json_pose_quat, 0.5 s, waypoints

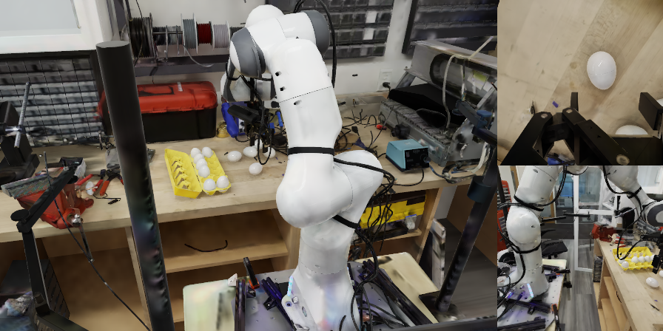R 627 9 113, -1 0 -100, 87 49 -1, 68. Camera -585 289 772, 84 -17 -51, -20 -98 0
{"arm": {"position": [0.627, 0.009, 0.113], "rotation": [0.005, -0.507, -0.862, 0.003], "gripper": 0.068}}

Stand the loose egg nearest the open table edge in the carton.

{"arm": {"position": [0.635, 0.007, 0.081], "rotation": [0.144, -0.409, -0.899, -0.063], "gripper": 0.062}}
